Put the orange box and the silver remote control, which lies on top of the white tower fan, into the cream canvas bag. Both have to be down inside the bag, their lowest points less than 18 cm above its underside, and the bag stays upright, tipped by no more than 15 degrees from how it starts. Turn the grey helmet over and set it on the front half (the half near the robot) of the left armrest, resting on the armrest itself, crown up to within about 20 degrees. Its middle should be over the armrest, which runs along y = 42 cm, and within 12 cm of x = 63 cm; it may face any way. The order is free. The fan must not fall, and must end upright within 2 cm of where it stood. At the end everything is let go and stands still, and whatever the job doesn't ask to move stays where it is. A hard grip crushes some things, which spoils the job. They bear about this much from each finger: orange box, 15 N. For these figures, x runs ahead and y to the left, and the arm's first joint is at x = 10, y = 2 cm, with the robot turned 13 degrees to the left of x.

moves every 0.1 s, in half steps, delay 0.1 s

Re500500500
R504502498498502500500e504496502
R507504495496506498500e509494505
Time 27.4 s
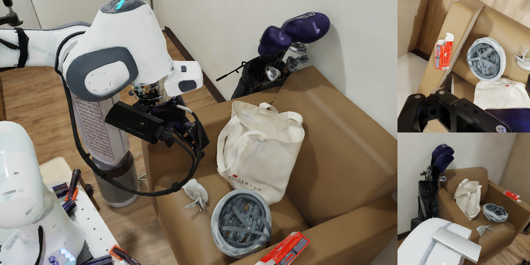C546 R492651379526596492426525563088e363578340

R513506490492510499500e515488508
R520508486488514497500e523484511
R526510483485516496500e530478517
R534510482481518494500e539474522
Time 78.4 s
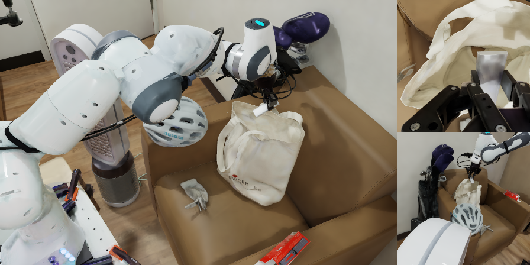C546 R560715487524597508530501405033e466615402

R500494496
R498496496
R495498495
R495498495
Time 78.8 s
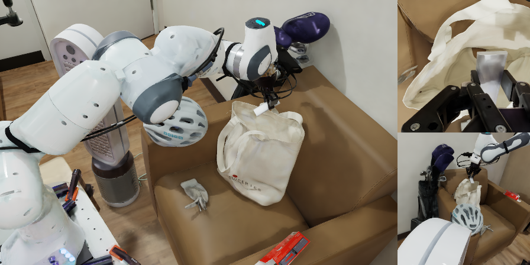C546 R561715488525597509529501404033e467615402

R495498495
R495500495
R495500495
R495500495
R495500495
R493500495
R493500495
R496498496
R498496496
R498496496
R498496496
R500526498
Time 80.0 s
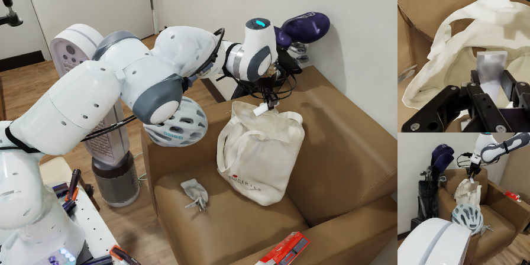C546 R561715488524597509529501404033e467615402

R504556500
R508584501498500498490
R513580507
R520590514
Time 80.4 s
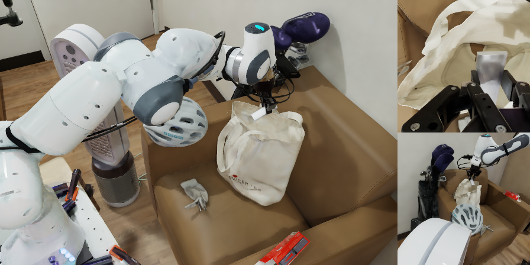C546 R559720486522597507530500405033e467617402

R525594521503500494490
R531602525503500494490
R531584527503500494490
R534588528503502492490
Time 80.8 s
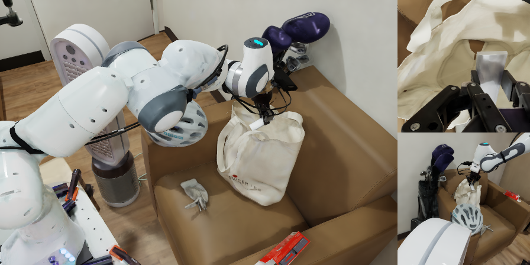C546 R559732485521598506531499405033e469623403

R534592530503500492490
R534600530503500490490
R534610530503500490490
R532610529505500489490
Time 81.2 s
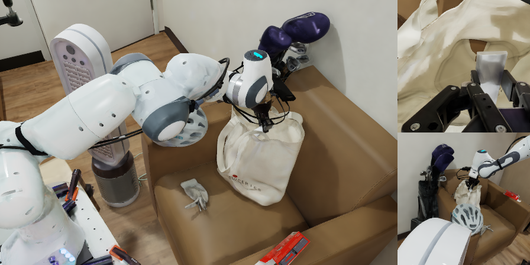C546 R559744485521598505531499405033e470633405

R531600527505500489490e492632521
R531574525505500489490
R529562525505500489490
R527552523505502491490
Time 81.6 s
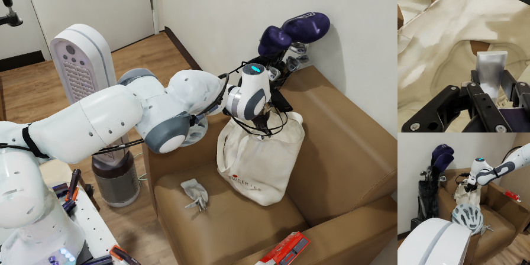C546 R561757486522597505531498405033e470645407

R523550524505502491490
R519548522505500493490
R516544520503500494490
R514540518503500494490
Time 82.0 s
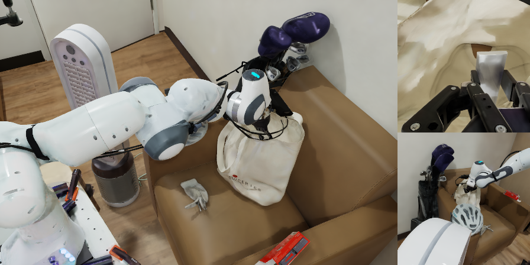C546 R562762487523597506530499405033e469651408

R514536518503498494490
R512536517501498494490
R512536515501498494490
R508532513
